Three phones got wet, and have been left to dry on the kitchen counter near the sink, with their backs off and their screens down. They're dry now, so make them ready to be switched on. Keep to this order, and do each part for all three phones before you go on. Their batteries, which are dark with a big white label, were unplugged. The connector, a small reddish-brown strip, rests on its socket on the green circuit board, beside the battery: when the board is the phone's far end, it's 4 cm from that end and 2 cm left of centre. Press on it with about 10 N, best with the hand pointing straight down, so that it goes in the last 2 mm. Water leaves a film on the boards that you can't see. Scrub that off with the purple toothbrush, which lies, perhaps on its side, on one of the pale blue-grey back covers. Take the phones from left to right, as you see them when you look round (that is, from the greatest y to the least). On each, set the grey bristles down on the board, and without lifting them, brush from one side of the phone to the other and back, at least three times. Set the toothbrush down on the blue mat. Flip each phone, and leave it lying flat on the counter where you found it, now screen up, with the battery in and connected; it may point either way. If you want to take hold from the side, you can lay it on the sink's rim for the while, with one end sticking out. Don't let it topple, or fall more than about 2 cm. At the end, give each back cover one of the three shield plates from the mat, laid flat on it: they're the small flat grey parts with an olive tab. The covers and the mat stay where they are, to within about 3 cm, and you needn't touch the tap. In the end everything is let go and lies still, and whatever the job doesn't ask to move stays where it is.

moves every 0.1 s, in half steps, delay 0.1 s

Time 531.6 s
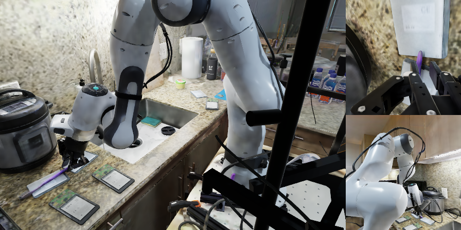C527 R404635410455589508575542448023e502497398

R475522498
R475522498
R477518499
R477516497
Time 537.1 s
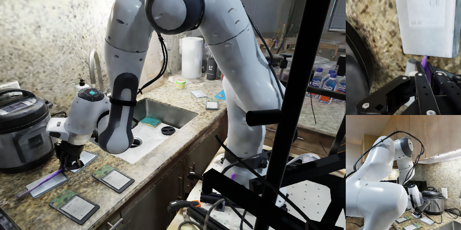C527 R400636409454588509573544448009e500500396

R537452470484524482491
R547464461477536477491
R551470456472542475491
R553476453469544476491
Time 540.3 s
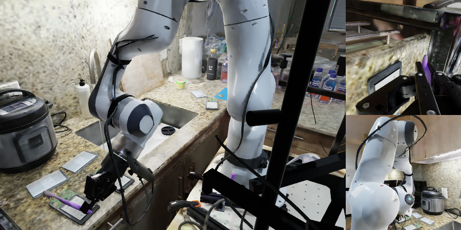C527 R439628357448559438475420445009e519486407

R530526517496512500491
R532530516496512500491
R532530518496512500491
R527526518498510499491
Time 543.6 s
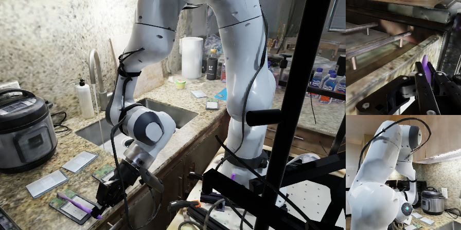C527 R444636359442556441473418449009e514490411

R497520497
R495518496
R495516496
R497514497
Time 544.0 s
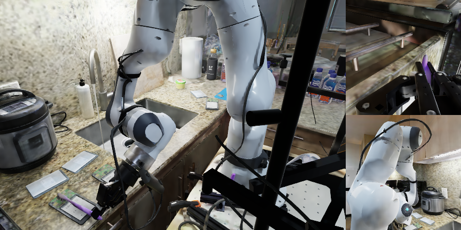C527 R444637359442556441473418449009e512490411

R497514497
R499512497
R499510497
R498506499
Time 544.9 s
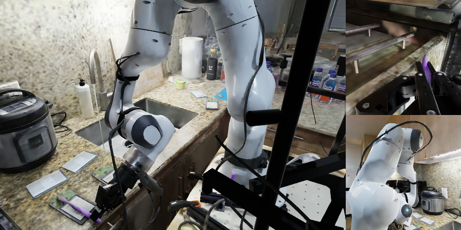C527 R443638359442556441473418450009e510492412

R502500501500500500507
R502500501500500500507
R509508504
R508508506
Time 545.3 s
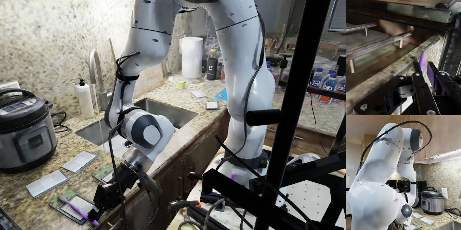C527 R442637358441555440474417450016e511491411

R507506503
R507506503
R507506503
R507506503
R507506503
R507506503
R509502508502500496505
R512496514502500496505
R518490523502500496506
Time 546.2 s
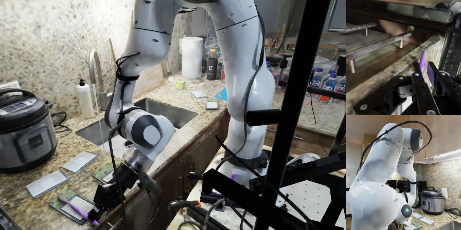C527 R442637358441554440474417450018e511491411

R527486533
R523480538516500487500
R520474541530500480500
R513466536541500474500
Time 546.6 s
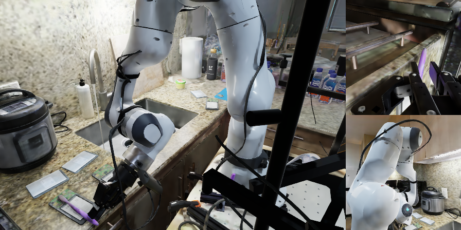C527 R443637360442557442473419448022e513490410

R506456527546500474500
R496448516547500476500
R491444511548502479500
R486446512548504479505
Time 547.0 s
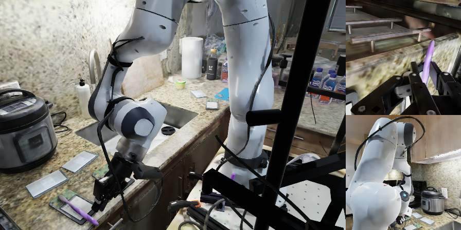C527 R444635365452576457464438430022e518486404

R486450513548506479505
R483454515547508481506
R483458515547508481500
R482464516547508481500
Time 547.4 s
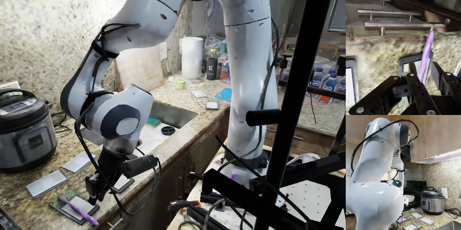C527 R443628367460589479459462417029e519486397

R480470516547510481500
R477474518549510482500
R472476521551510482500
R474484515535508489500
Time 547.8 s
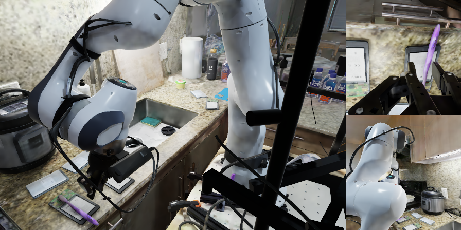C527 R443623369469595502454487412030e515489390

R476490511522506494500e479528441
R480488507514504497500
R483486508507502499500
R485486509
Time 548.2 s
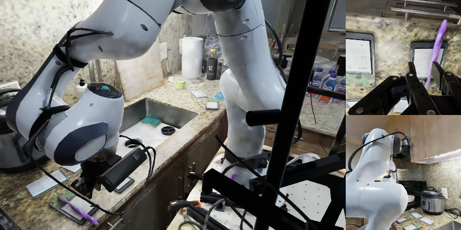C527 R441623369473595514452499412030e512493382

R488486508
R491488507
R494490504
R499492502
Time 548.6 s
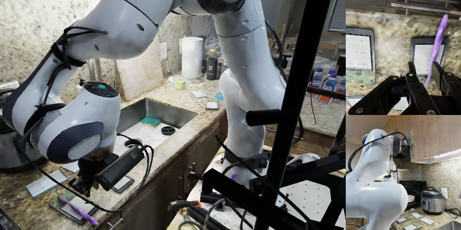C527 R440622370473595514451499413030e512493381

R504496502
R506498502
R507498505
R507498505
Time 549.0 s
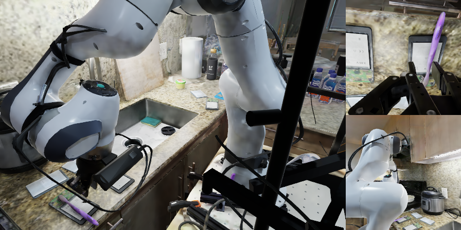C527 R439622370473595514451499413030e512493381

R506498507
R506498507
R506498507
R506498507
R506498507
R506498507
R506498507
R506498507
R506498507
R504498506
R505498504
R505498504
R504498506e503498499
R497498507501502503500e503498499
R489494511502502505500e502498501
R476492511502502510500e504498500
R461488514501502513500e504496500
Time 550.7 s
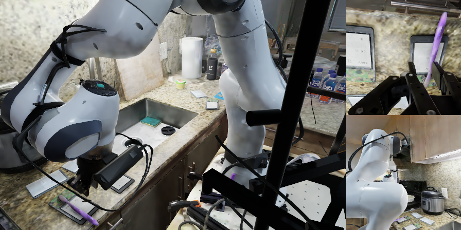C527 R439621371473595515451500413030e512493381

R448484515498502519500e506496501
R436482512497502523500e508494501
R424476505495500528500e510492502
R414474492489498532500e512490503
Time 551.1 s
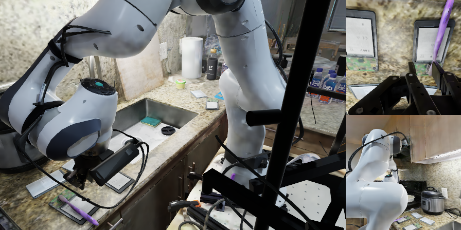C527 R434619376468593519449500414030e511493382

R406472480483496534500e514490504
R402472465479492534500e517488505
R399472451472488536500e519486506
R395472436465484535500e523484508
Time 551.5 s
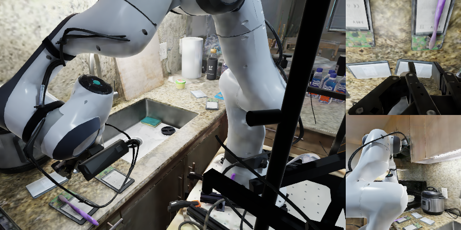C527 R423614380457587523447497415030e511493382

R399470425462480534500e525482508
R409470413460478529500e526480511
R418470402458476523500e528480510
R429472390455472518500e528480510
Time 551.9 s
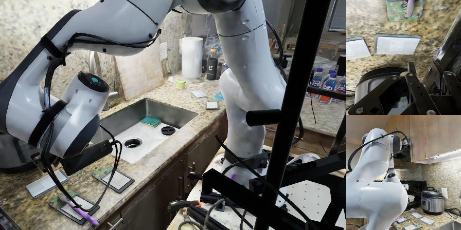C527 R408607379443580517451484414030e512493382

R439474383453470513500e529478512
R452478373453468508500e529478512
R468482365454468502500e529478512
R481488360455466494500e531478513
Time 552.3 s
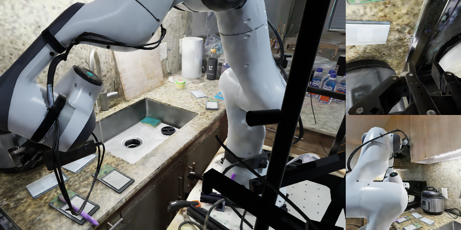C527 R396600371434575504460469414030e514491383

R499498358457466488500e531478513
R517506357460466481500e533478514
R540518360464468472500e533478514
R563532368470470463500e533478514
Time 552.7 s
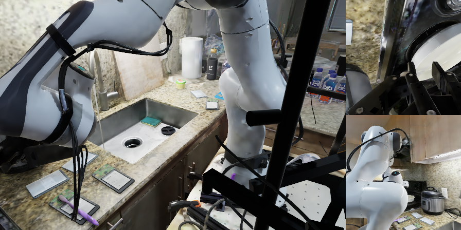C527 R388595358431571489470457415030e515490384

R585544382475474457500e532478516
R599554399482476451500e533478514
R611562412488480447500e533478514
R618568431493484445500e532480516
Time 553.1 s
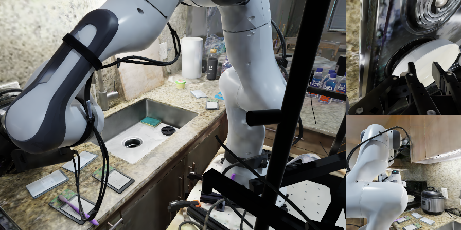C527 R390594345437574476474452416030e517489385

R625572446500488444500e531480513
R632578465506492444500e531482513
R635580483513496445500e531482513
R637582499519500445500e531482513
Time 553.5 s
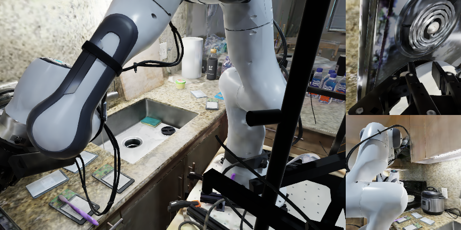C527 R397598337448581473472454416030e519488386

R637582515523504447500e529482512
R633580530527508451500e529484512
R628576546530510454500e529484512
R625574559533512458500e529484512
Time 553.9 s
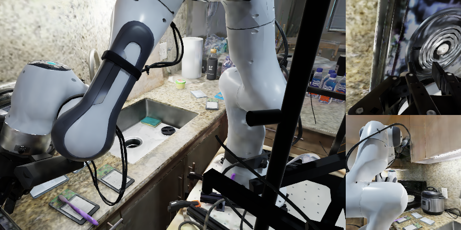C527 R406604335458588478466463414030e520487387

R617568572536514461500e528484512
R612562580538516466500e528484512
R605556586539518469500e528486512
R599552590540520473500e526486511
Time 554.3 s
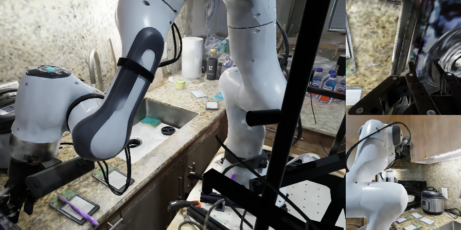C527 R413609339464593488461474412030e522486388

R592546591539520475500e526486511
R584542594537520479500e525488508
R578536594536520481500e524488510
R571532593536518483500e523488508
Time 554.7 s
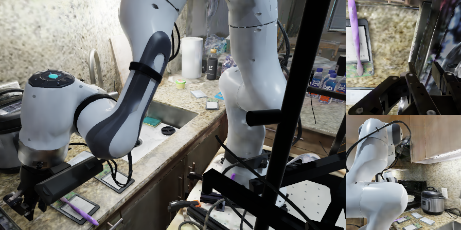C527 R418612344466594498456482412030e523485388

R567528587534518482500e521490507
R565526582533516484500e521490507
R561524576529514484500e519490506
R560522569526512485500e519490506
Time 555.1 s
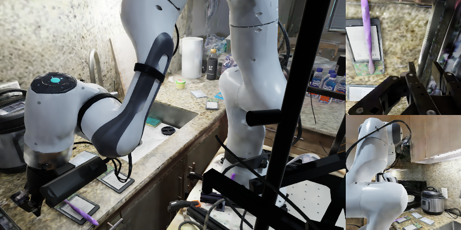C527 R420613347467594504453487413030e523485389

R559520566526512485500
R557520565524512484500
R555520565524512484500
R555520565524512484500
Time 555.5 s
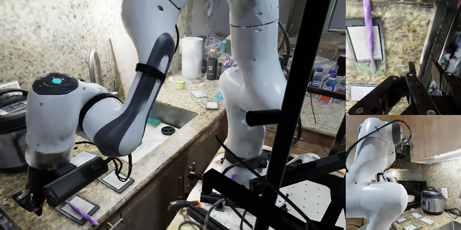C527 R420614348467594505452488413030e524485389

R553520559524510484500
R544518551519508486500
R534516543516508487500
R523514534513506490500
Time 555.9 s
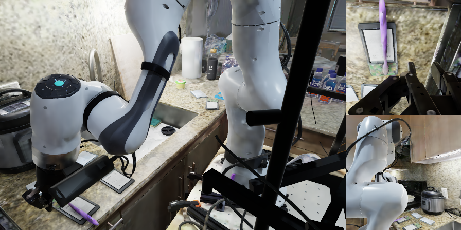C527 R425614352470595511450494414030e525484389

R513512525509504493500
R507508514506502496500
R501506507
R499504502
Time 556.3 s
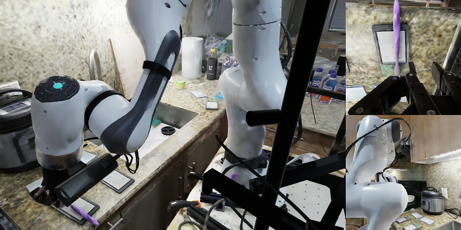C527 R427616356473595516448500415030e526484389

R498504499
R497502497
R497502497
R497502497
R497502497
R496502498
R496502498
R496502498
R496502498
R496502498
R496502498
R496502498
R496502498
R496500498
R496500498
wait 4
R518522508
R536544517503500499500
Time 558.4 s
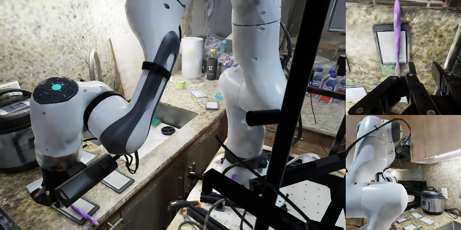C527 R427616356474595517448500415030e525484389

R554564525503502497500
R550554519
R548554516
R540548513499500497500
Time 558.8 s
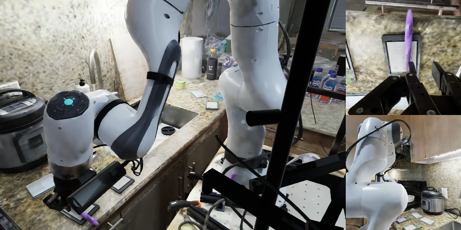C527 R432624359475595519447503415030e524485388

R537544511
R529544508
R521540502
R515534500
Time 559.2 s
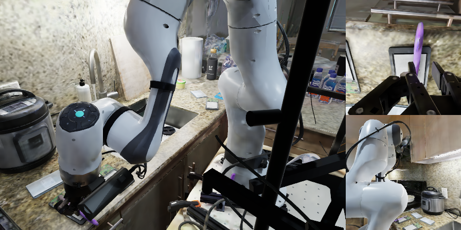C527 R435630361476595520447504415030e521486387

R512528498
R510524498
R508516497
R505512498
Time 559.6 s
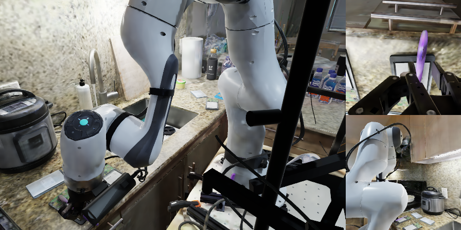C527 R436635361476595520447504415030e519488386

R503510497
R503510497
R502510496
R502512494
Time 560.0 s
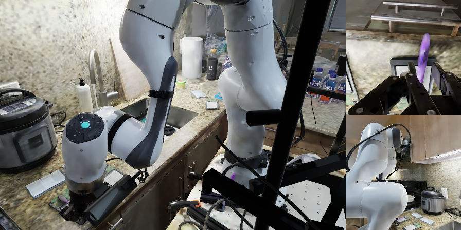C527 R437636362476595520447504415030e518488386

R502512494
R501510494
R500506496
R500502496
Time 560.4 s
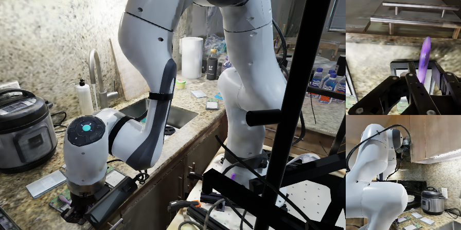C527 R437638361476595520447504415030e517489385

R500500496
R500500496
R500500496
hold
hold
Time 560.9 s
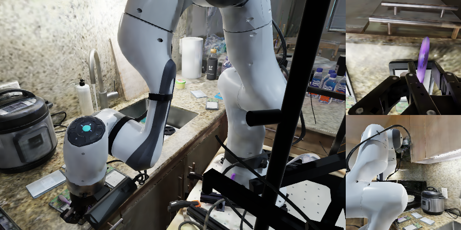C527 R437638361476595519447504415030e516489385

hold
hold
hold
R504500502500500500471
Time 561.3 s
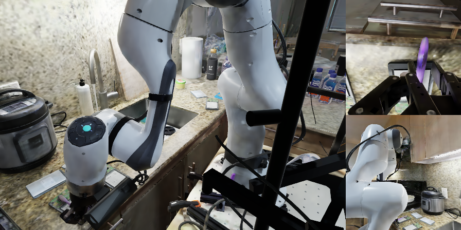C527 R437638361476595519447503415030e516489385

R502500501500500500471
R504500502500500500473
R504500502500500500484
R504500500500500500489
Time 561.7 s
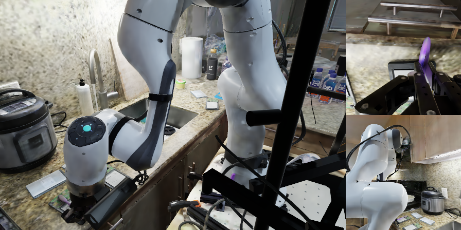C527 R437638361476595519447503415012e516489385

R504500500500500500489
R504500500500500500489
R502500501
hold
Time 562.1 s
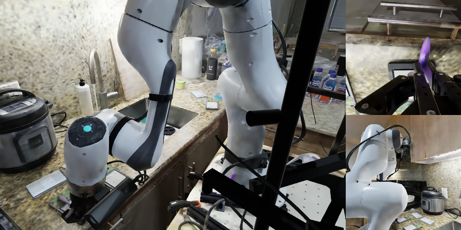C527 R437638361475595519447503415012e517489385

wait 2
R503466503498502495490
R501432507493506491490
R500420515484512480490
R499418528479516474490
R501426538472518469490
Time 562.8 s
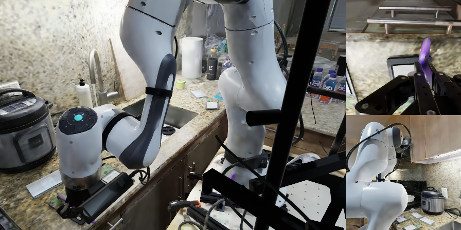C527 R436633361481597515443501418012e519487387

R503438538469518465490
R504456526478510475490
R503470508487504484490
R505482493493498491490
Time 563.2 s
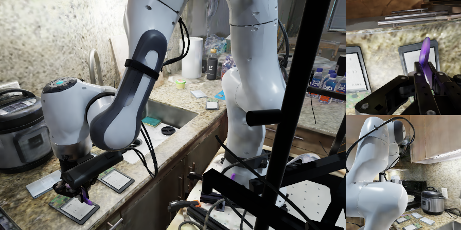C527 R435626367494600504435499424012e523484392

R508488486495496491490
R505488487496496494490
R503488493496498494490
R501488498
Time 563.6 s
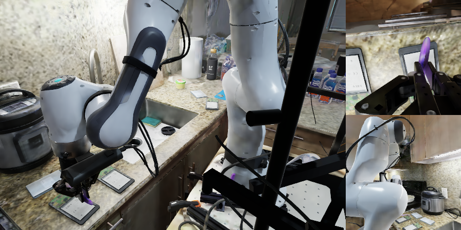C527 R436625366496600502435499424012e523484393

R498488499
R499492502
R500496500
hold
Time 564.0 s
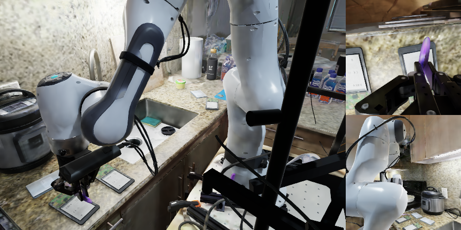C527 R436624366498600501435499424012e524484393

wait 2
R502512501
R502522501
R500530500500498500490
R501536498
R498538499
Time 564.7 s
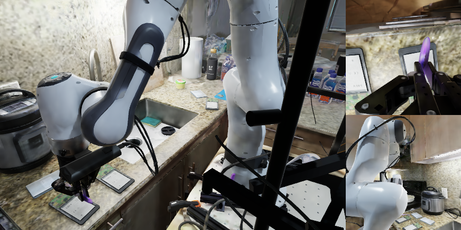C527 R436624366498600501435500424012e523484393

R494538498
R493534497
R492530499
R490528498
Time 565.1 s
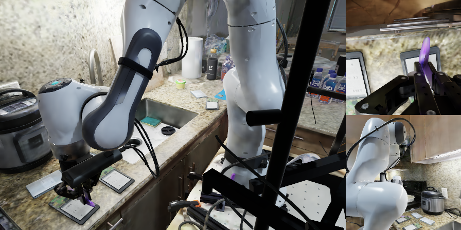C527 R437627366500600501435501424012e521485393

R490524498
R489524500
R489522500
R489522500500492504490
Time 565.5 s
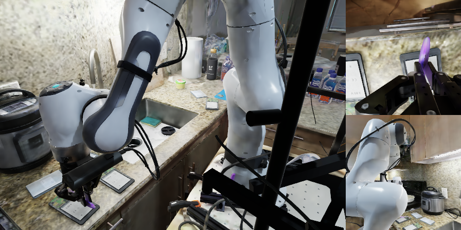C527 R437629366500600501436501424012e520486393

R489522500500484504490
R489520500500456504490
R489520500503430503490
R490520502503426503490
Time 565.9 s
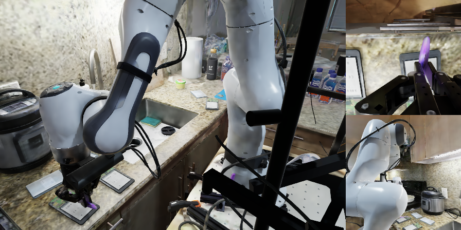C527 R437630365500600501445501417012e520486393

R488520502503432503490
R488520502500470504490
R488520502500504504490
R489520500499544506490
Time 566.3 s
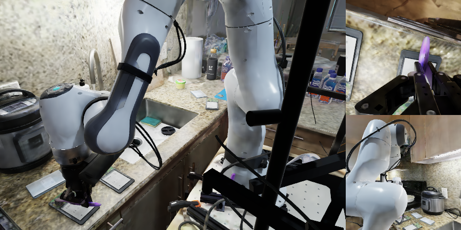C527 R437630366500600501469501405012e519486393

R489518500499572506490
R490518498499576506490
R491518496500568504490
R492518494500530504490
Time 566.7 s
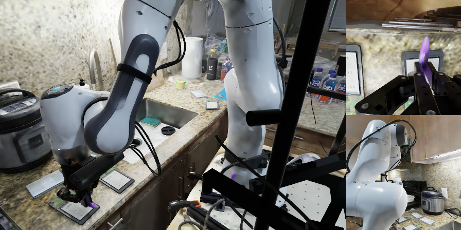C527 R437631366500600501443501418012e519486393

R492518492500498504490
R492518494500458504490
R492518494501430503490
R491518496501426503490
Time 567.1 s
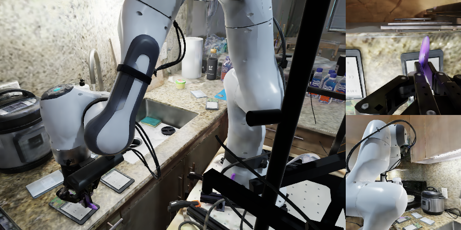C527 R437631366500600501445501417012e519486393

R490518498501432503490
R488518502500470504490
R488518502500504504490
R487518499499542506490
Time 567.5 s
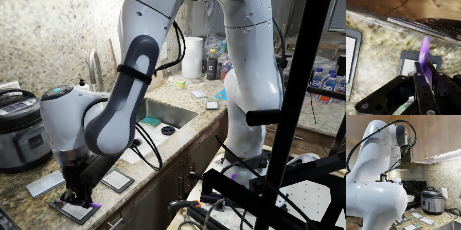C527 R438631366500600501469501405012e518487393

R488518497499572506490
R488518497499576506490
R491518496500570504490
R492518494500532504490
